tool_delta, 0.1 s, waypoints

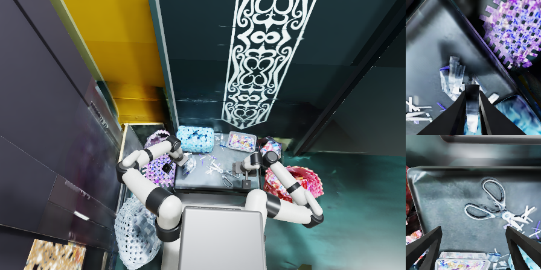R 211 1197 457, -8 100 -1, -100 -8 4, 78. L -132 1255 547, 2 100 3, -75 0 66, 15. Camera 1340, 0 86 51, 100 0 0

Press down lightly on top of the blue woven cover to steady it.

R452534489495495496482 L474507460495492482496
